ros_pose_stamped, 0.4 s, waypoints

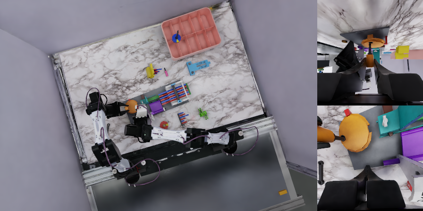R 253 167 24, 59 6 -81, -14 -98 -18, 0. L 335 215 88, -8 -53 -85, 99 -15 -1, 21. Camera 228 49 1462, 5 -1 -100, -29 -96 0
right_pose: {position: {x: 0.2525, y: 0.1674, z: 0.0241}, orientation: {x: -0.946, y: 0.092, z: -0.305, w: 0.063}}
right_gripper: {position: 0.0000}
left_pose: {position: {x: 0.3345, y: 0.2154, z: 0.0877}, orientation: {x: 0.726, y: 0.629, z: -0.212, w: 0.179}}
left_gripper: {position: 0.0207}

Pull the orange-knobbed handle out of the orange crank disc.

right_pose: {position: {x: 0.2433, y: 0.1668, z: 0.0425}, orientation: {x: -0.948, y: 0.089, z: -0.301, w: 0.060}}
left_pose: {position: {x: 0.3342, y: 0.2174, z: 0.1033}, orientation: {x: 0.728, y: 0.631, z: -0.210, w: 0.167}}
left_gripper: {position: 0.0000}
